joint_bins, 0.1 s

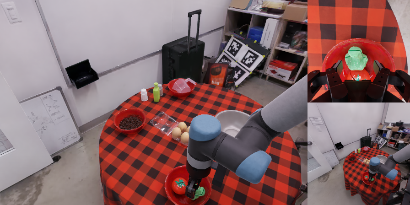R joints -173 -59 125 -156 -90 167, 457 188 68, 0 0 -100, -33 94 0, 63. Camera 266 503 712, 61 -49 -62, -65 -76 -4

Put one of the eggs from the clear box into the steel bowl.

122 129 118 137 128 108 190
